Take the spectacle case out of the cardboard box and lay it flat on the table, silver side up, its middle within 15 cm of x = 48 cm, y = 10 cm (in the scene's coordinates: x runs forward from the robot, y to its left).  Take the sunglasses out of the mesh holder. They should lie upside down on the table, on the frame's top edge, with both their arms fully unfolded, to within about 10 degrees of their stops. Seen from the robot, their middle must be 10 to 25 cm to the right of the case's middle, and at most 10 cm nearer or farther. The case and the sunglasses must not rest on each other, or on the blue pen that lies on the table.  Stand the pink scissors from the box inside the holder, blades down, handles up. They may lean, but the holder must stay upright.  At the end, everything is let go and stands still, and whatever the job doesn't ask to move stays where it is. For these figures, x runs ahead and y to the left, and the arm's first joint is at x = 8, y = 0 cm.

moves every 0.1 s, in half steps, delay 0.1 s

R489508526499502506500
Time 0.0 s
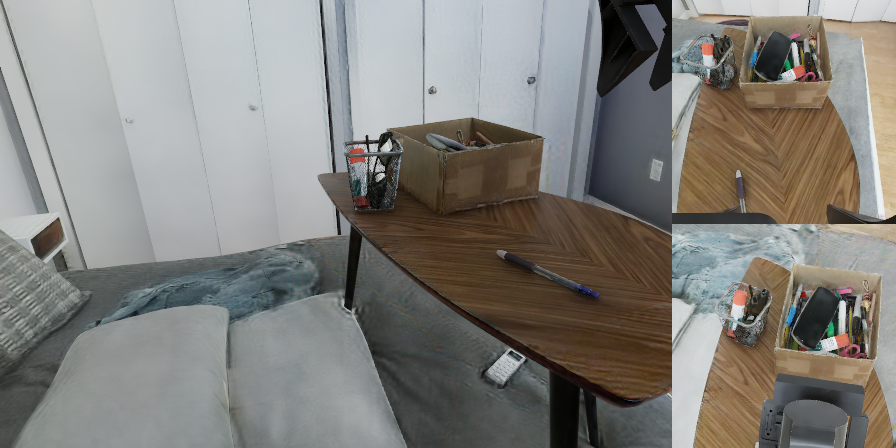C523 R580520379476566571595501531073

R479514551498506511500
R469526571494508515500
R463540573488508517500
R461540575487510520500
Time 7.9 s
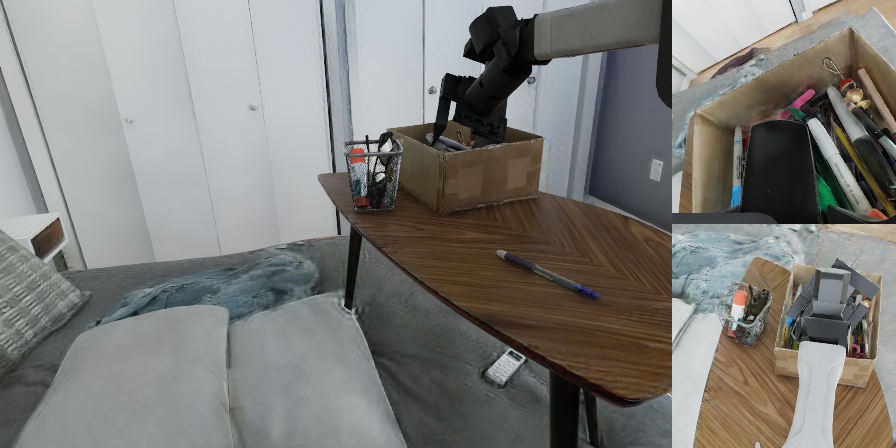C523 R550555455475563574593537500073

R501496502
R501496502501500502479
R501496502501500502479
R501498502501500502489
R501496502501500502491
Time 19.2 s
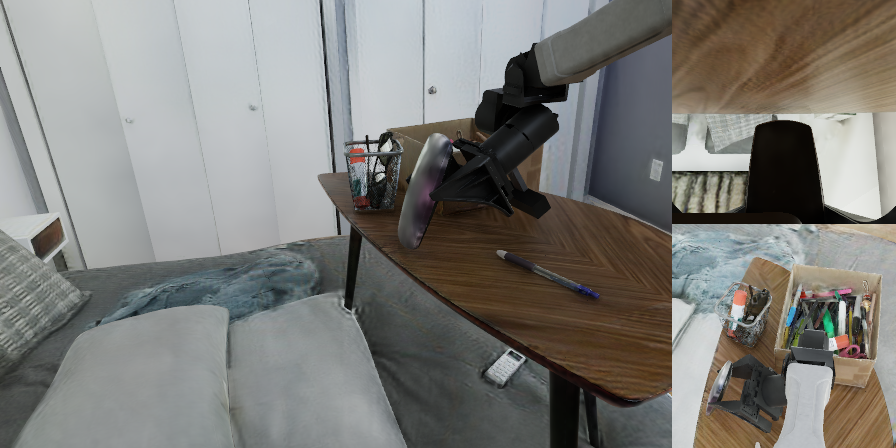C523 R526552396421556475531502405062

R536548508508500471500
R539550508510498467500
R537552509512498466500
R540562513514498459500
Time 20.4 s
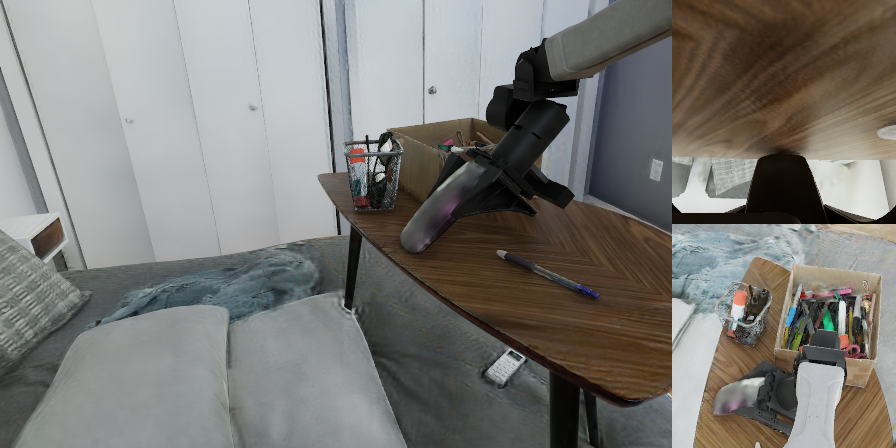C523 R534561400435574483529504405063

R532574496507498462500
R531576494507498460500
R528572491505498461500
R526566491503498465500
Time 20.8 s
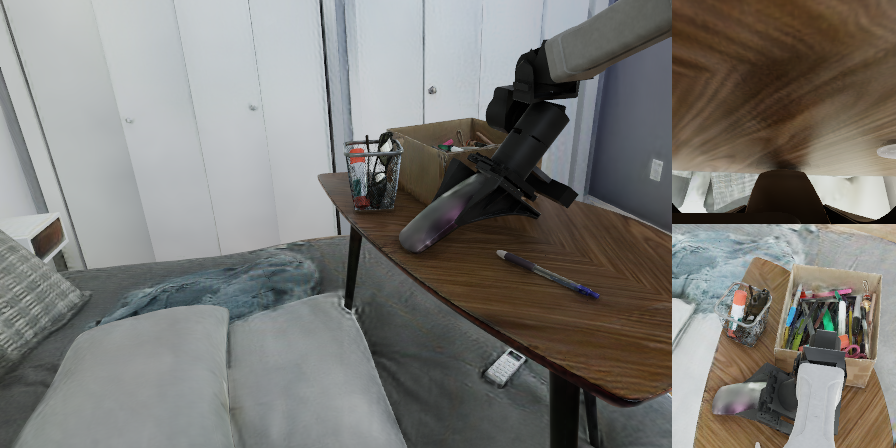C523 R536565401441579486529505405063

R522554489501498472500
R516544488500498480500
R510538487500496483500
R509536486498496484500
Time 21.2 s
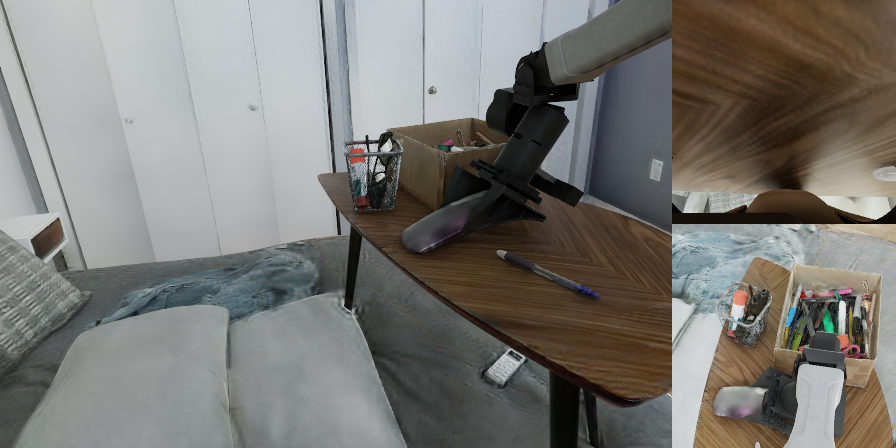C523 R538568401446583488529505405063

R509534486498496484500
R509534486498496484500
R508532487498498487500
R508532487498498487500
R508530487498498487500
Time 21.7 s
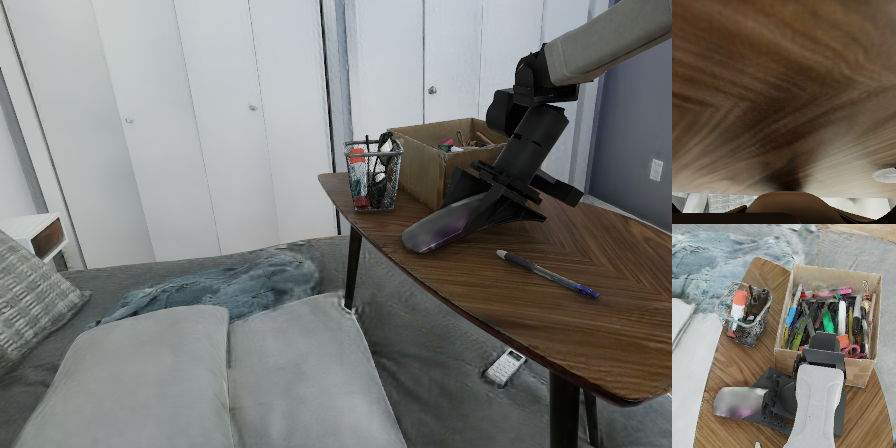C523 R539569401447584488529504405063

R504522492498498491500
R504514495498498494500
R503510498
R502508499
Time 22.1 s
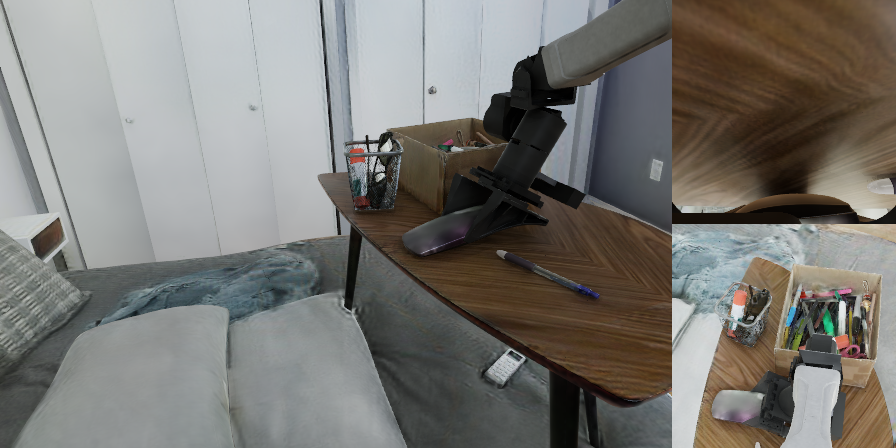C523 R539571400451586487530503405062

R500508500
R500506500
hold
hold
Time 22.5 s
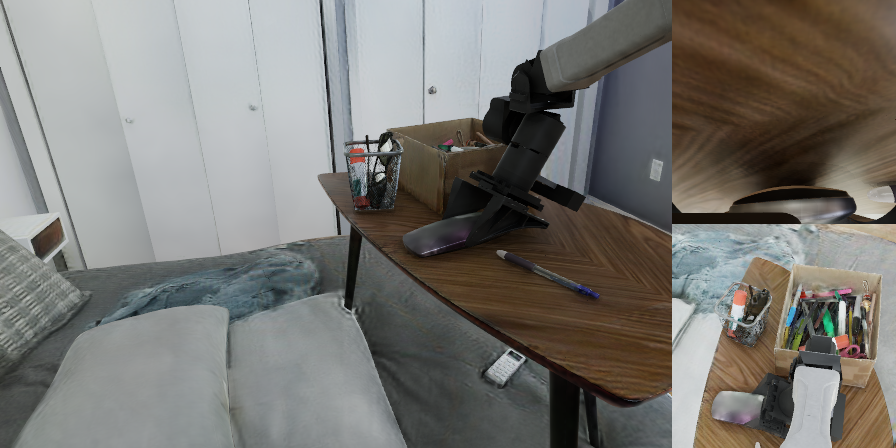C523 R539572400452587487530502405062

R498494501
R497494502
R498494504
R498494504
R498494504
R498494504
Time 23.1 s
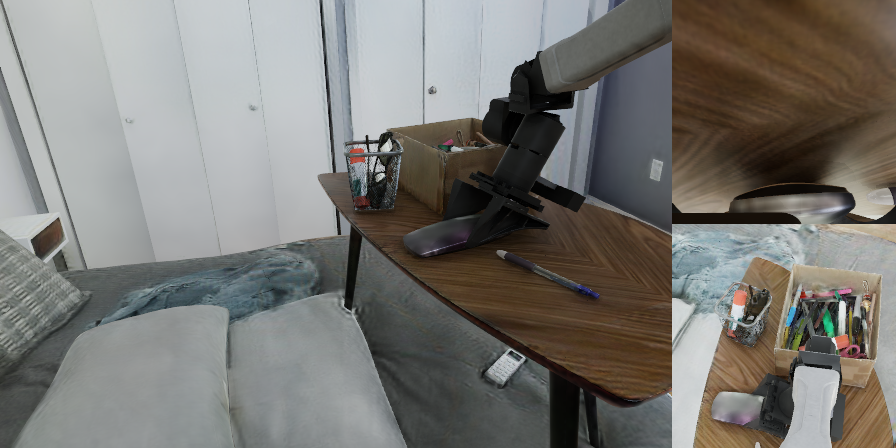C523 R539573400452587486531502405063

R498494504
R497494502
R498494501501502502514
R498494501501502502512
R500494500500502503508
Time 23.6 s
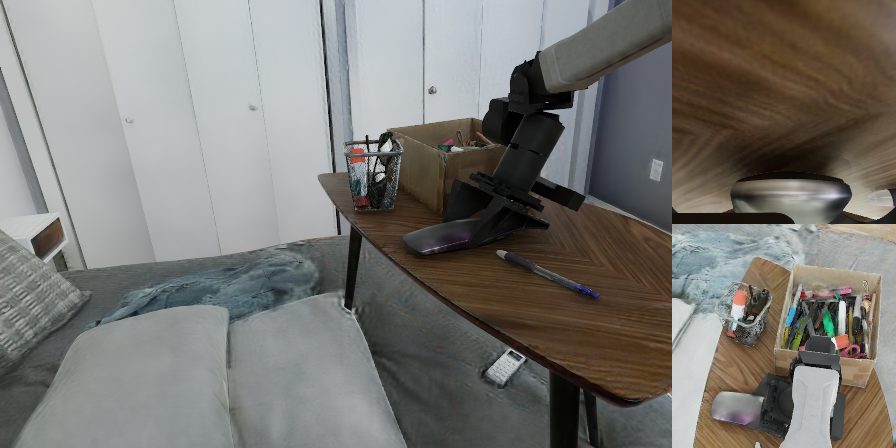C523 R540573400454588486531502405070

R497492500
R497492500
R497492500
R497492500
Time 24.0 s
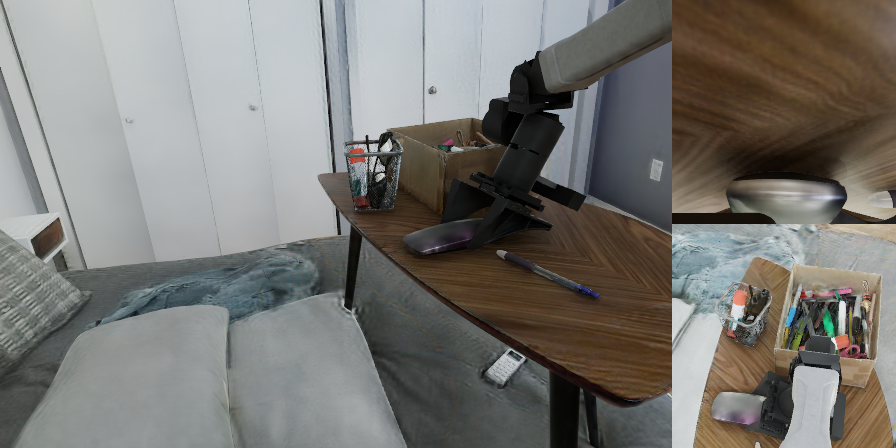C523 R540573400454588487531502405074

R496492498
R499494498
R499494498
R500494500
R500494503
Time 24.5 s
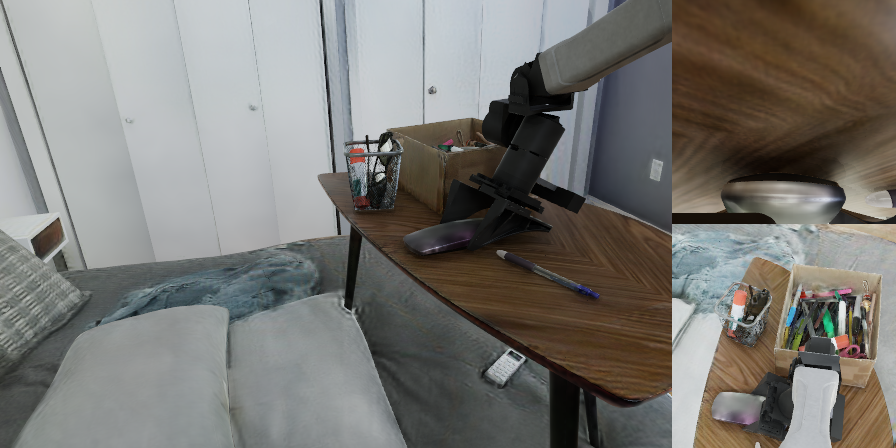C523 R539573399453587486531501405074

R501494502
R501494502
R501494502
R500492503
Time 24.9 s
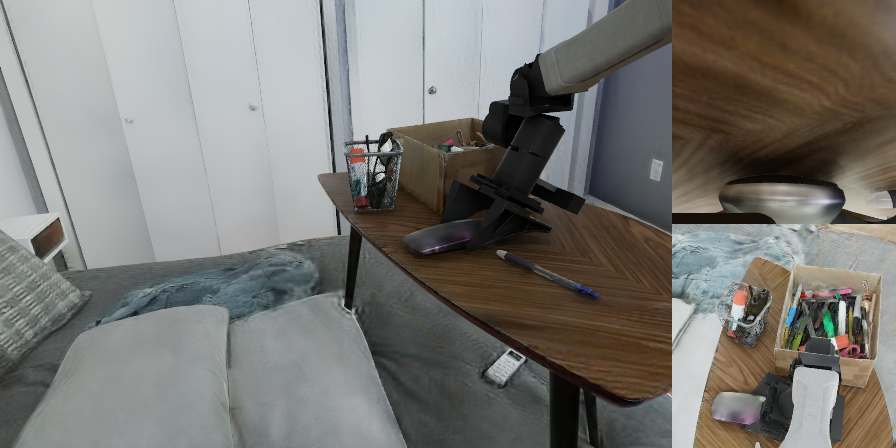C523 R539573399452587486531501405074

R500492503
R500492503
R500492503
R500492503
R500492503
R500494503
R500496503
R500496500
R500498500
hold
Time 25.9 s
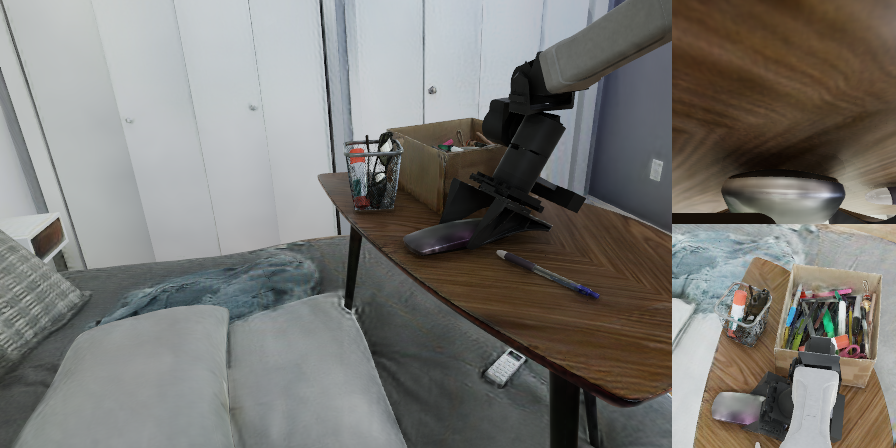C523 R539573399452587486531502405074

hold
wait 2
R507474502505498496500
R511448504510496493500
R510414510521492484500
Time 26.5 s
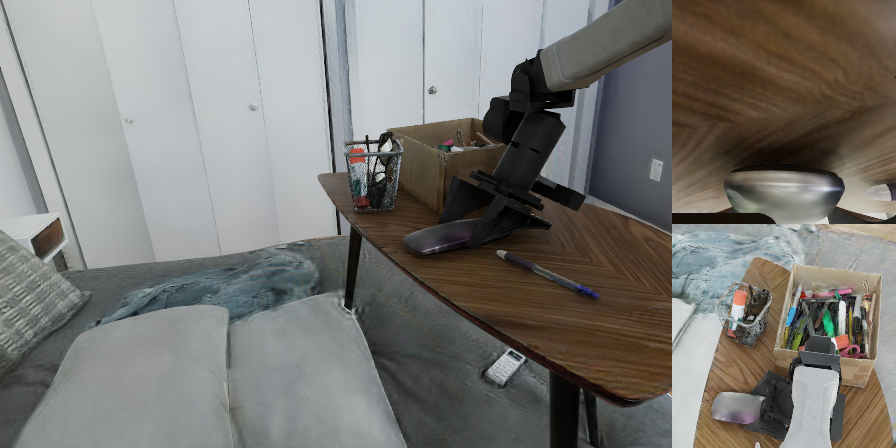C523 R540571399453587486531501405074

R507394520533490480500
R491404522543486475500
R475430514545484471500
R466458505542482466500
